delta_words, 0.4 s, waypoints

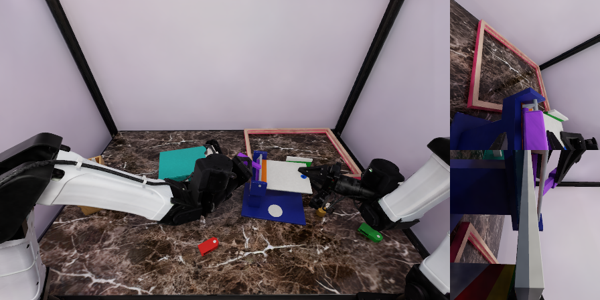R 232 435 406, -87 2 49, -2 -100 0, 5. L 52 399 403, 52 23 82, 57 -81 -13, 33. Camera 581, -1 65 76, 100 1 0

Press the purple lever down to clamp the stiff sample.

R down 2 near 3 tipaway 0 close 5 L left 11 down 23 away 2 tipnear 4 ccw 1 tipright 15 open 1
